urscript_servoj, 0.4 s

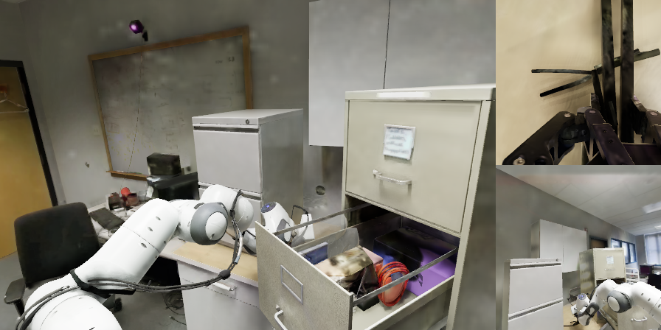R joints -3 59 -9 -74 -20 163 -100, 844 -159 68, 47 -28 -84, -84 -42 -33, 33. Camera -168 -547 789, 80 54 -26, 54 -84 -5
servoj([-0.0602, 1.0331, -0.1557, -1.2890, -0.3565, 2.8374, -1.7403])
rq_move(159)

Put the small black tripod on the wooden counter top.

servoj([-0.0293, 1.1471, -0.2017, -1.1946, -0.3614, 2.8519, -1.6766])
rq_move(255)
